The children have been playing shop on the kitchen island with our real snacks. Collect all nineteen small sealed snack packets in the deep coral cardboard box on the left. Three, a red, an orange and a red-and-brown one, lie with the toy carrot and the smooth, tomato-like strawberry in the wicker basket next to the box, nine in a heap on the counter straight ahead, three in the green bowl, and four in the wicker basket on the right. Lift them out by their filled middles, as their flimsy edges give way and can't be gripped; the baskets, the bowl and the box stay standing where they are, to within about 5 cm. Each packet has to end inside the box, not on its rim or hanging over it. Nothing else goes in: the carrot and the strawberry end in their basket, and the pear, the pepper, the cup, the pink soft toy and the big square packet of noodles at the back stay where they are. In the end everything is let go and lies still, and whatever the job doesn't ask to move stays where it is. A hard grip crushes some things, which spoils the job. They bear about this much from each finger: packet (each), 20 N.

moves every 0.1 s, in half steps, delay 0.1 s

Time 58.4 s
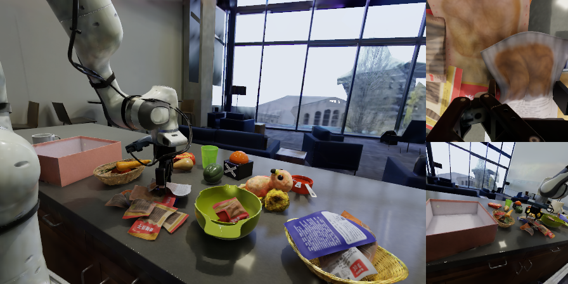C513 R458584419500600500504500600072e415445339

hold
R500498503500500500494
R500498503500500500494
R500500500500500500495
hold
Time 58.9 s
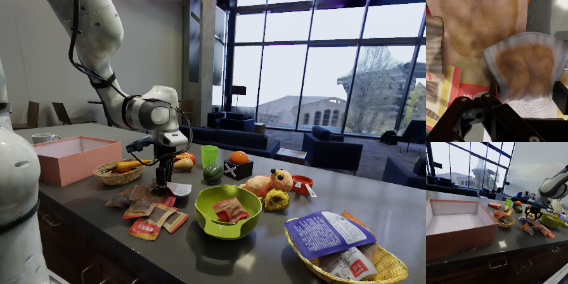C513 R459584420500600500504500600066e415445339

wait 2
R498500499500500500505
R498500499500500500505
R498500499500500500505
hold
R500500500500500500494
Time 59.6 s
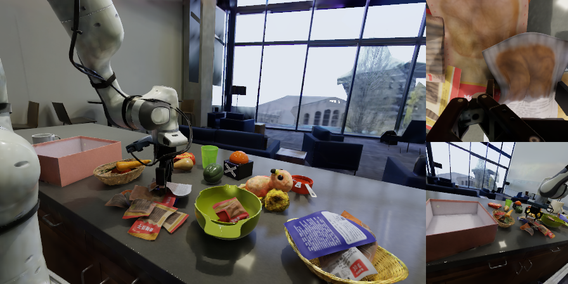C513 R458584420500600500504500600071e415445339

R500498500500500500494
R500498500500500500495
hold
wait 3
R498480499
R498462499
